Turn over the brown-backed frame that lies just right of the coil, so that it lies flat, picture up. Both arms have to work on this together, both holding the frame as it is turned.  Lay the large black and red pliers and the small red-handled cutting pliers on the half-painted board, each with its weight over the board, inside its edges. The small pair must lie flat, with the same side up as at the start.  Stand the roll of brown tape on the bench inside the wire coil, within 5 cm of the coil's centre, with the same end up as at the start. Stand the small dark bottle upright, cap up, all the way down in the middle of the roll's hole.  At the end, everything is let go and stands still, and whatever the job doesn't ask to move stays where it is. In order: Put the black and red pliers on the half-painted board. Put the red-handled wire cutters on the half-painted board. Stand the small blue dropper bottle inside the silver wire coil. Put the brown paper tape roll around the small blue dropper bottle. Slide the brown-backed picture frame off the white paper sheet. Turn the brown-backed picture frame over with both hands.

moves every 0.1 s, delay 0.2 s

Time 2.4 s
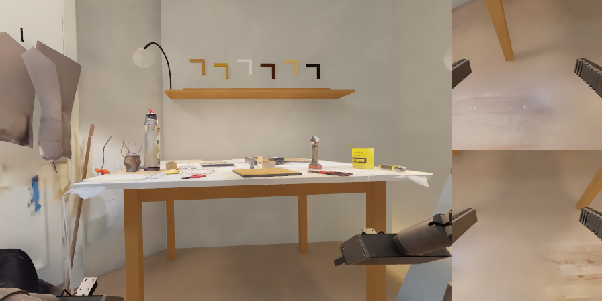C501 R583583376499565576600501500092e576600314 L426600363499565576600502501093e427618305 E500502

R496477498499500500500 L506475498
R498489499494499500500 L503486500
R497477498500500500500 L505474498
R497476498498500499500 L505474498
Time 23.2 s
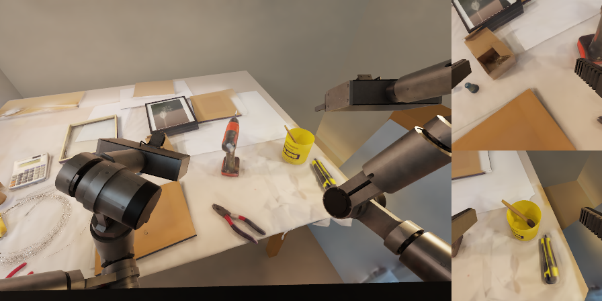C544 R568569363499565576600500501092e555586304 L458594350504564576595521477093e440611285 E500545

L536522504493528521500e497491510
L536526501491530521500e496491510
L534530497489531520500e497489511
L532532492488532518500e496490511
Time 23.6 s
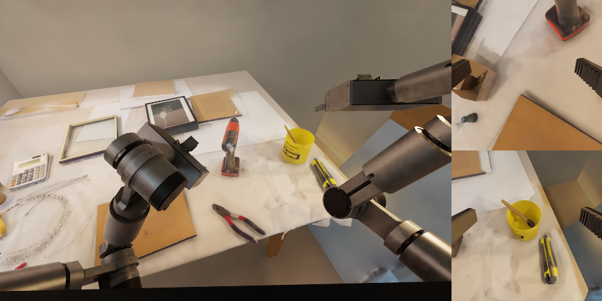C544 R568569363499565576600500501092e555586304 L473604352512575565568542440093e438608289 E500545

L530534488487533515500e495490511
L527533484487533513500e495489510
L523531479486532510500e496489510
L520527476485530507500e497488510
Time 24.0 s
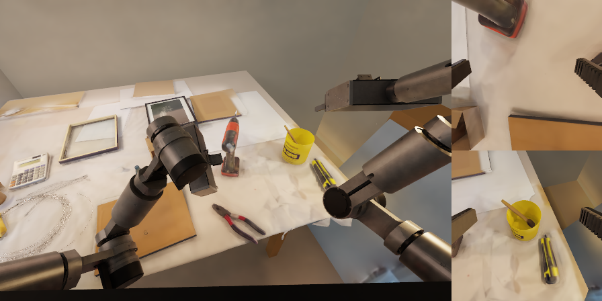C544 R568569363499565576600500501092e555586304 L486618348518589542519539410093e437604293 E500545

L517523474485528504500e497488510
L515518473485526502500e497489509
L513514473486524500500e497489508
L512509474487521497500e497490507
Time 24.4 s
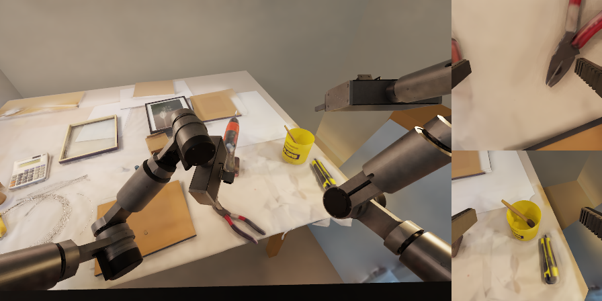C544 R568569363499565576600500501092e555586304 L495630338522597512474518405093e435600297 E500545

L510505477488518496500e497491506
L508501480490515496500e498492505
L506499484492511496500e499493504
L504498488494508497500e499495503
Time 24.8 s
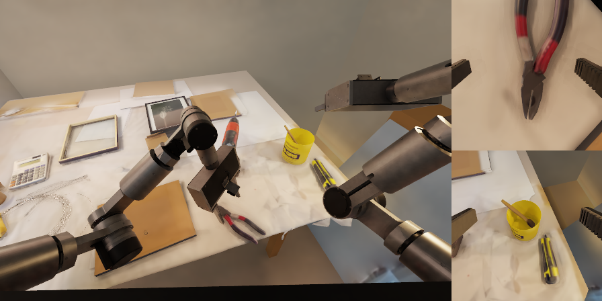C544 R568569363499565576600500501092e555586304 L499634327526596487447503415093e434596300 E500545

L503498493497504498500e499496502
L501499498e499498501
hold
hold
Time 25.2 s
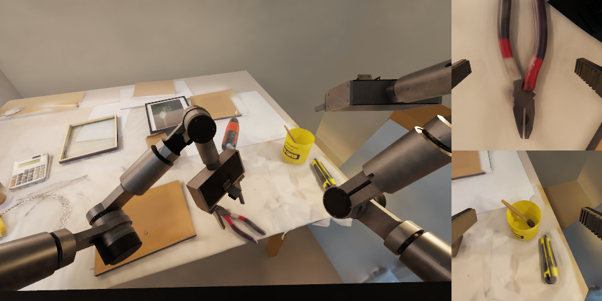C544 R568569363499565576600500501092e555586304 L501634323528593478439499421093e434595301 E500545

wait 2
L501499499500500500477
L502500498500500500477
L502501498500500501486
L502501498
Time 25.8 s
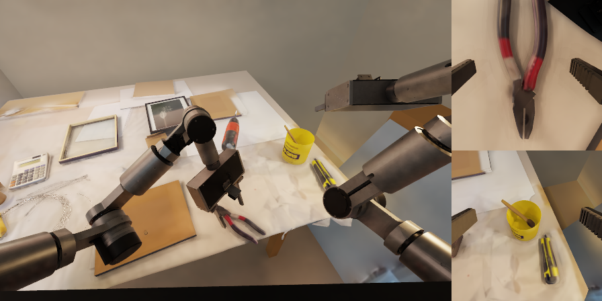C544 R568569363499565576600500501092e555586304 L501634323528593478439499421079e434595301 E500545

L503501498
L503501498
L502501498
L502501498
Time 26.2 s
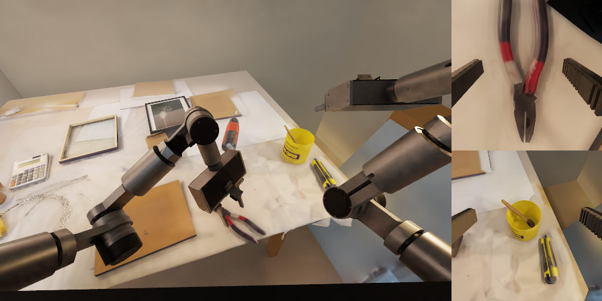C544 R568569363499565576600500501092e555586304 L502634322527594478439499421071e434595301 E500545

L502500498
L501501499e495498503
L500502500e494498503
L499503500
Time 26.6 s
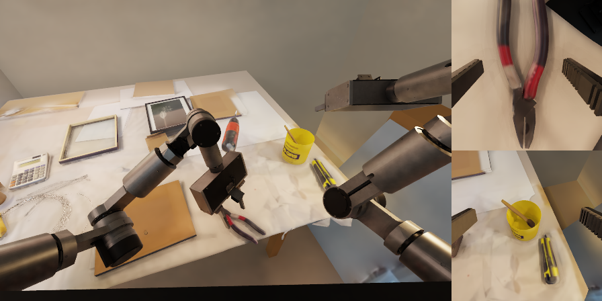C544 R568569363499565576600500501092e555586304 L503635321527594478439499421070e435595301 E500545

L500503500
L500503500
L500502500
L500502500
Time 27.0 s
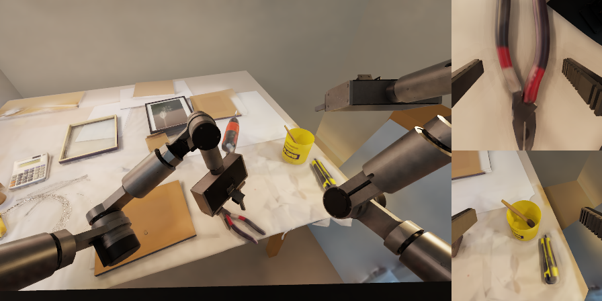C544 R568569363499565576600500501092e555586304 L503636321527594478439499421070e433595301 E500545

L500502500
L500503500
L500503500
L500503500
